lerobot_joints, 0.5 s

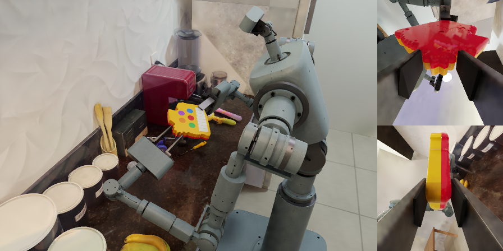R joints 120 -96 -88 -115 80 82 5, 322 -12 298, 24 97 1, 36 -8 -93, 31. L joints -129 -86 90 -97 -118 104 -92, 358 176 290, -35 -88 31, 91 -24 35, 47. Camera -27 995 948, 31 -77 -56, -93 -37 0
{"right_j1.pos": 120.3, "right_j2.pos": -96.0, "right_j3.pos": -87.7, "right_j4.pos": -114.9, "right_j5.pos": 79.7, "right_j6.pos": 81.9, "right_j7.pos": 4.6, "right_grip.pos": 35, "left_j1.pos": -129.0, "left_j2.pos": -86.1, "left_j3.pos": 90.0, "left_j4.pos": -96.8, "left_j5.pos": -118.2, "left_j6.pos": 103.6, "left_j7.pos": -92.1, "left_grip.pos": 54}

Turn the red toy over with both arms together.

{"right_j1.pos": 120.4, "right_j2.pos": -95.7, "right_j3.pos": -88.0, "right_j4.pos": -114.9, "right_j5.pos": 79.9, "right_j6.pos": 81.7, "right_j7.pos": 18.1, "right_grip.pos": 0, "left_j1.pos": -125.1, "left_j2.pos": -84.1, "left_j3.pos": 90.5, "left_j4.pos": -101.0, "left_j5.pos": -119.3, "left_j6.pos": 98.0, "left_j7.pos": -104.1, "left_grip.pos": 2}
